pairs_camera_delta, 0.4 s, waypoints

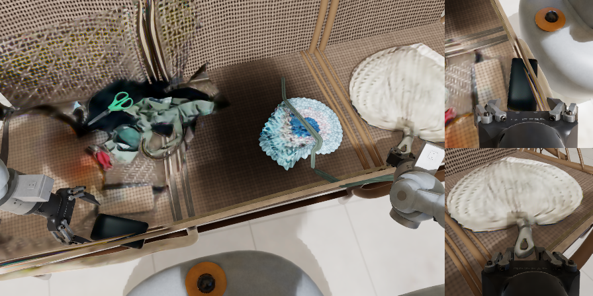R 460 9 1063, 29 -28 91, 91 39 -17, 35. L -291 170 946, 43 41 80, -11 91 -41, 84. Camera 994, 0 -41 -91

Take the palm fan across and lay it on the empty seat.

R: position x=+2 y=+3 z=+4 rotation rx=-0.1 ry=+0.1 rz=-0.2 grip=-35 | L: position x=+0 y=+0 z=+0 rotation rx=+0.1 ry=+0.0 rz=+0.0 grip=+1
